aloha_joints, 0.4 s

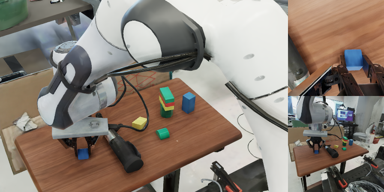R joints 26 37 -9 -112 8 149 32, 584 180 17, 0 0 -100, 36 93 0, 29. Camera -187 406 839, 69 -38 -62, -48 -88 0
[0.450, 0.654, -0.153, -1.956, 0.148, 2.599, 0.564, 0.34]

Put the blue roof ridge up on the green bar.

[0.426, 0.542, -0.176, -1.998, 0.130, 2.532, 0.522, 0.00]
